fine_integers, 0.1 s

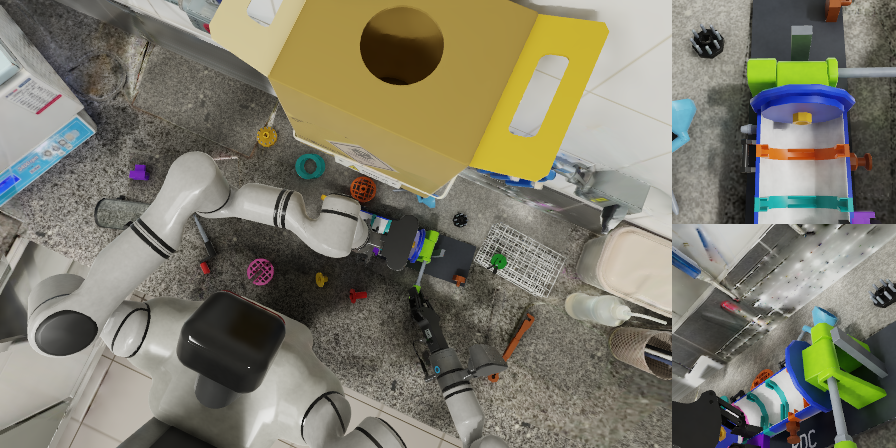R 231 -274 69, 66 56 -51, 6 -70 -71, 16. L 285 -142 64, 2 -26 -97, -100 -8 0, 15. Camera 216 -84 933, 10 4 -99, 41 -91 0
23071,-27430,6939,-22102,2832,-8563,1566,28491,-14190,6404,21689,-20009,2853,1495

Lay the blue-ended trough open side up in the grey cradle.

23581,-27334,6951,-22108,2777,-8560,0,28504,-14203,6412,21689,-20009,2853,0
